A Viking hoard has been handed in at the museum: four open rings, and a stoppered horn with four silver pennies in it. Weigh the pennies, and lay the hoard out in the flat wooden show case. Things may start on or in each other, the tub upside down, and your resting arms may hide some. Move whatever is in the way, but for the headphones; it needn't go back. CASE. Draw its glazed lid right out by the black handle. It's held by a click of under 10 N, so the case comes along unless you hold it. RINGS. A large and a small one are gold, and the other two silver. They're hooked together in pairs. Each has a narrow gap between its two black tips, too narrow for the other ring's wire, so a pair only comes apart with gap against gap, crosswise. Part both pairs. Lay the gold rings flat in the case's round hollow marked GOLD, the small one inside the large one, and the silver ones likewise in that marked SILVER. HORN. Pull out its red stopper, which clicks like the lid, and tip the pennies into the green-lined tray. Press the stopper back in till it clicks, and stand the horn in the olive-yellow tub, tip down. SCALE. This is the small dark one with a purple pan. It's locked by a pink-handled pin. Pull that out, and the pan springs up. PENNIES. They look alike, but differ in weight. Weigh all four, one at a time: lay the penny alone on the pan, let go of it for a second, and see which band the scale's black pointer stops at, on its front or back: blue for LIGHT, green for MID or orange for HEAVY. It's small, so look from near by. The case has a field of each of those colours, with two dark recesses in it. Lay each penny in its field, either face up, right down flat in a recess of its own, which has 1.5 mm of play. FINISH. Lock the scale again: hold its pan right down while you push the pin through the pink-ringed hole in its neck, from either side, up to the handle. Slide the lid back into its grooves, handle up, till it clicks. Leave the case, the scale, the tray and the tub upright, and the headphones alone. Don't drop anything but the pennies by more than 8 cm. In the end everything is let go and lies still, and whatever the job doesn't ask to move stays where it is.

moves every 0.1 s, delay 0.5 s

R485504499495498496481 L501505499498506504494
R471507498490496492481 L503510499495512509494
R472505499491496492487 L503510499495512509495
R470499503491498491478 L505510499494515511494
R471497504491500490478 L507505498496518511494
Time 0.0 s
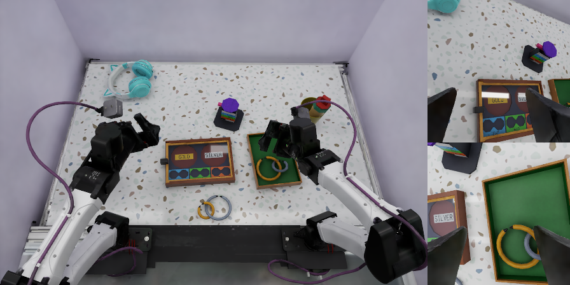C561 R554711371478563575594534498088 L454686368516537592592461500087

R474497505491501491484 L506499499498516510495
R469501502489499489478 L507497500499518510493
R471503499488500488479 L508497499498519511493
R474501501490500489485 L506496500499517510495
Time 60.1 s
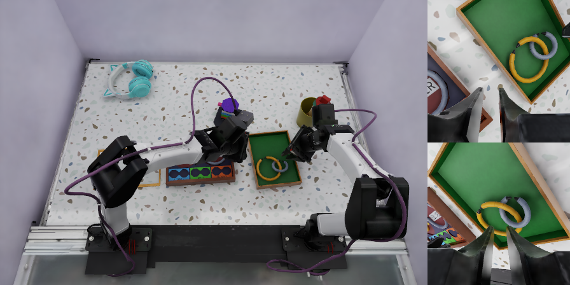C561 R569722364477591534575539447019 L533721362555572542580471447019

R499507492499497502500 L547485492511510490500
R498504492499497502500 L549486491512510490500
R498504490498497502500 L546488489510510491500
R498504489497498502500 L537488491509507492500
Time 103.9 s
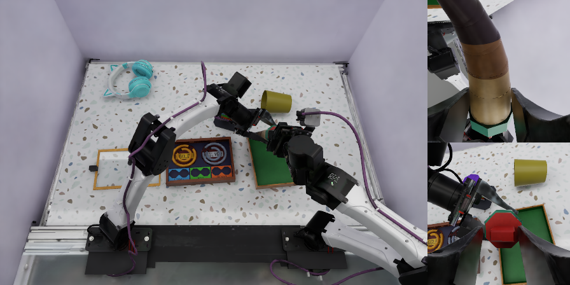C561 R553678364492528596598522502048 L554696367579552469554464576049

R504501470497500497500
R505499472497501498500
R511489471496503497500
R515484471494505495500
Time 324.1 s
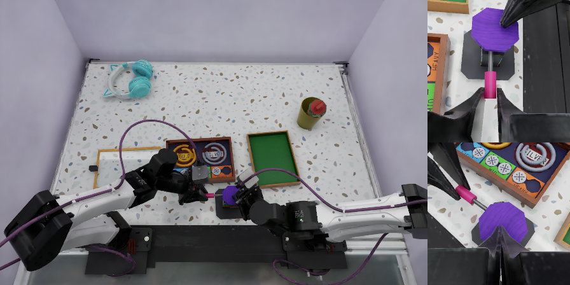C561 R519713326440544567576503565000 L502720325589546498506485401014

L504502498
L503501498
L503501498
L503502498
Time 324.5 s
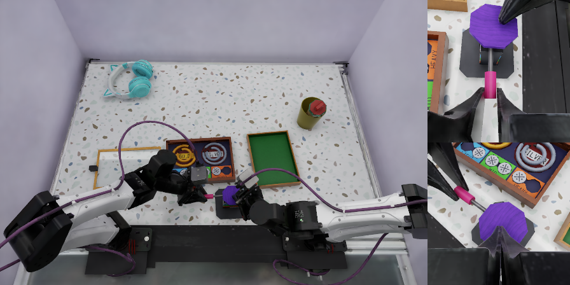C561 R519713326440544567576503565000 L502720325589546498505485401014

L502502499
hold
L501500502
L500499502
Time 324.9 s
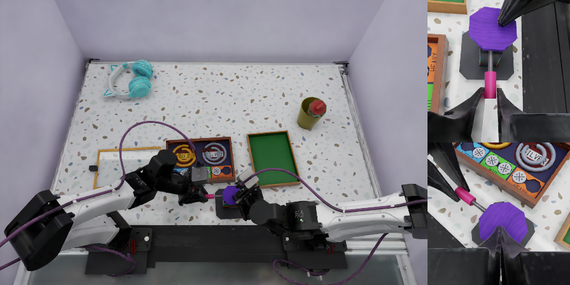C561 R519713326440544567576503565000 L502720325589545497504485401014

L500499502
hold
hold
hold
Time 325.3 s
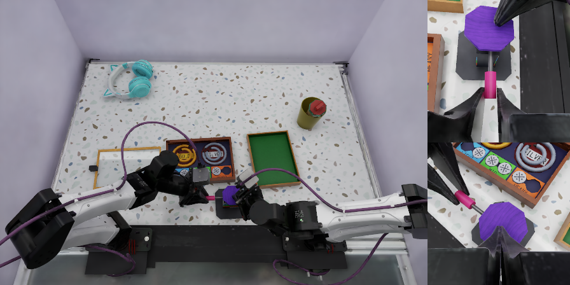C561 R519713326440544567576503565000 L503721324589546496504484401014

L502499501
L504499501
L506499501
L507498501
L508496502
L509494503
L508494503
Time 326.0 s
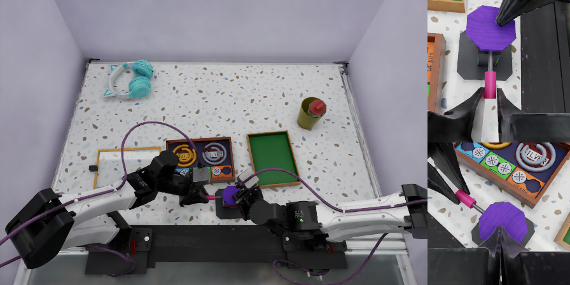C561 R519713326440544567576503565000 L503721324589546497505484401014

L507494503
L506494503
L506495503
L506495503
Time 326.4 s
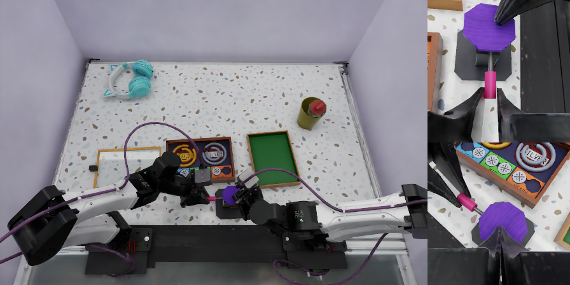C561 R519713326440544567576503565000 L504722323588547496505483401014

L506495503
L506495504
L506495503
L506495503
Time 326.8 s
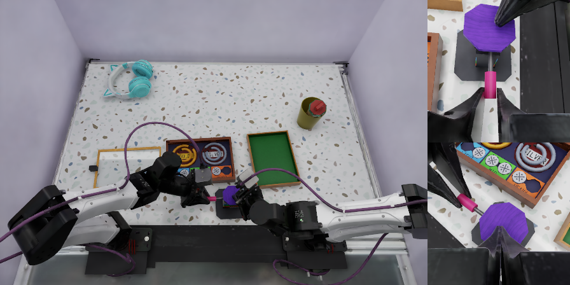C561 R519713326440544567576503565000 L504722323588547496505483402013

L506495503
L506495504
L506494504
L506494503
L502496503501500499490
L498498503
L495498503500499499490
L493498501
L492496501
L492494501500501498490
L492498499
L493501496498502500490
L495502494498503500490
L496501494498503500490
L495502494498503500490
L495502495498503500490
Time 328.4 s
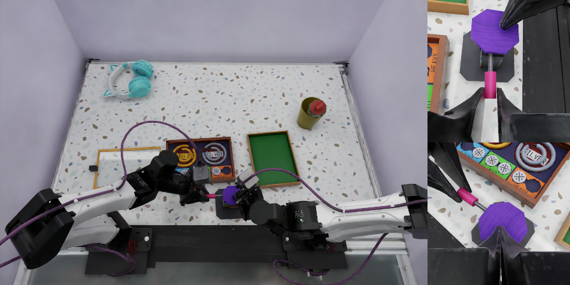C561 R519713326440544567576503565000 L503720325589545499507484402013

L498502494
L501502494
L504502494
L505502495
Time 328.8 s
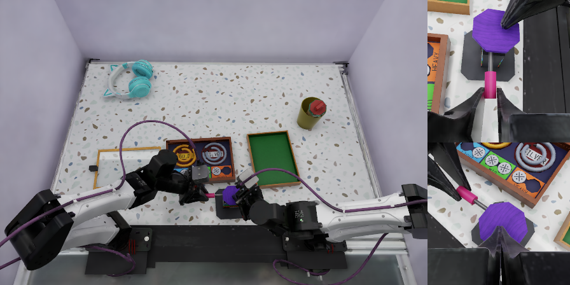C561 R519713326440544567576503565000 L503720325589545499507484402014

L504502497
L504502498
L503502500
L503502500
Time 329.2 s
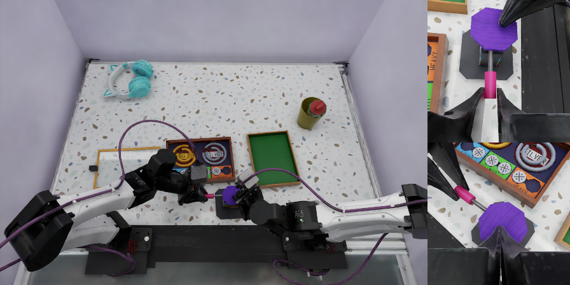C561 R519713326440544567576503565000 L502720325589545497506483402014

L503501500
L503501500
L503500500
L503499502
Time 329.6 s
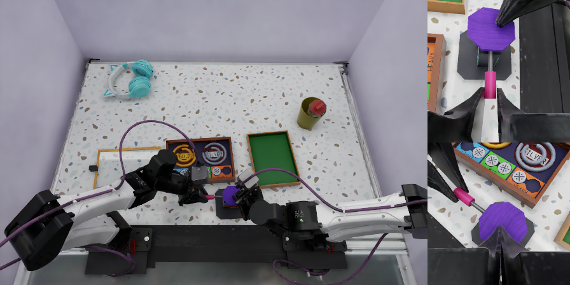C561 R519713326440544567576503565000 L502720324589545496505483402014

L502499503
L501499503
L501499502
hold
hold
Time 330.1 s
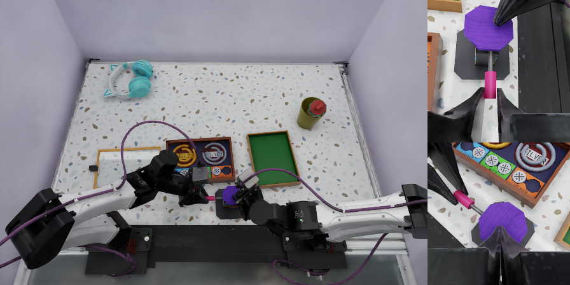C561 R519713326440544567576503565000 L503721323589545495504481402014

hold
hold
L500500500500501502490
L500501500499501503490
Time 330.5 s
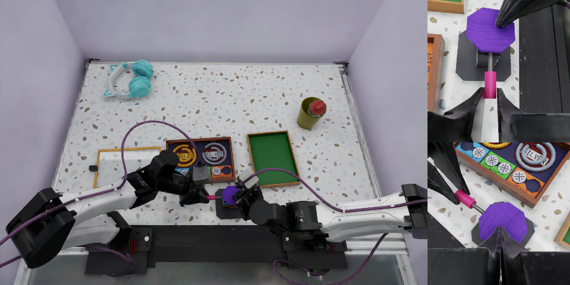C561 R519713326440544567576503565000 L503721324589545496505482402014

L500501500499501503490
L500501500499501503490
hold
hold
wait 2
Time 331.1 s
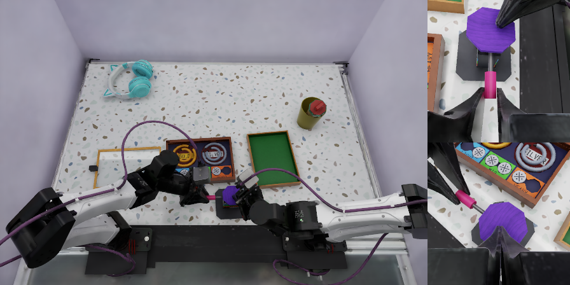C561 R519713326440544567576503565000 L503721324589545496505482402014

hold
hold
hold
hold
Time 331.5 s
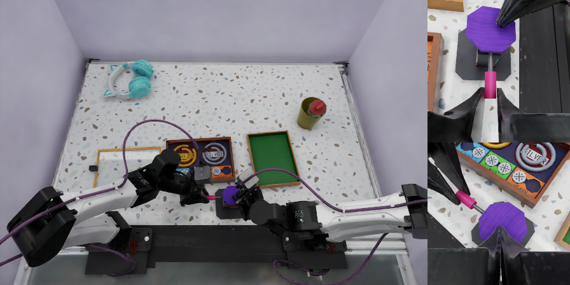C561 R519713326440544567576503565000 L503721324588547496505481402014

hold
L500499501
L500499502
L500499502
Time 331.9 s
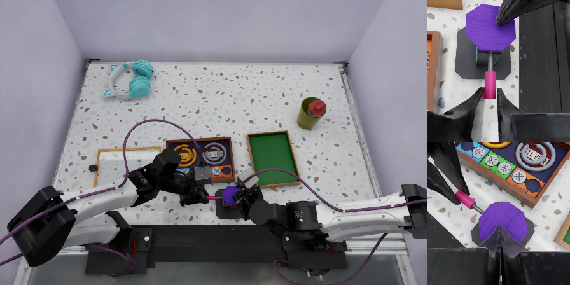C561 R519713326440544567576503565000 L503721324588548495505481402014

L499499502
L499500502500499498490
L498500501499499496490
L499500500499500495490
L499500500499500496490
L497502498499500497490
L497502497498500497490
